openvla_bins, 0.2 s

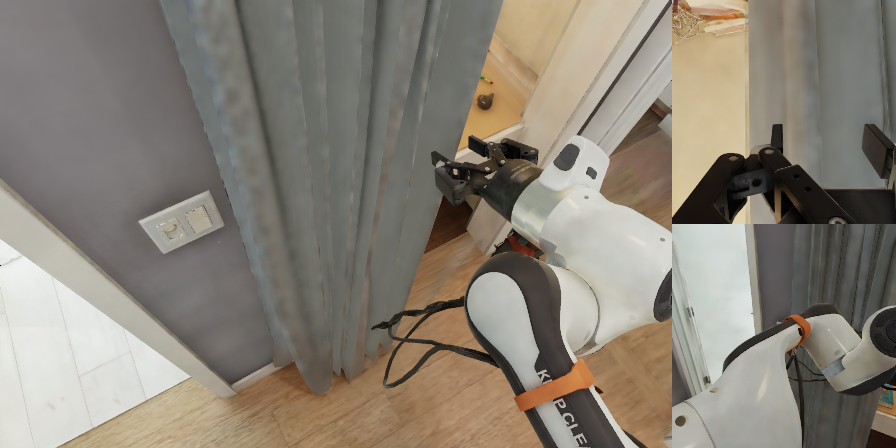R 177 -110 702, -42 -51 75, -89 40 -22, 60. Camera 1857, 0 -47 -88

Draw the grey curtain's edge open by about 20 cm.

122 121 139 128 128 128 173
